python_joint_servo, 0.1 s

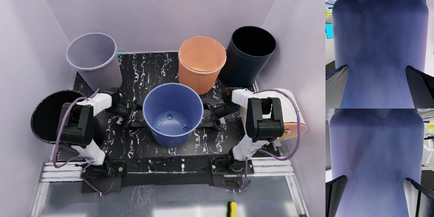R joints 0 97 50 -61 -58 70, 213 -146 117, -16 84 -52, -98 -18 1, 87. L joints -10 97 51 -50 59 -85, 219 104 119, -20 -84 -51, 97 -22 -1, 86. Camera -160 20 937, 47 0 -88, -2 -100 -1
right.servo_j([0.007, 1.696, 0.871, -1.072, -1.006, 1.216])
right.gripper.move(0.087)
left.servo_j([-0.174, 1.698, 0.896, -0.870, 1.036, -1.484])
left.gripper.move(0.086)

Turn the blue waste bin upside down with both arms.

right.servo_j([0.025, 1.688, 0.870, -1.050, -1.008, 1.249])
left.servo_j([-0.189, 1.689, 0.894, -0.847, 1.028, -1.512])
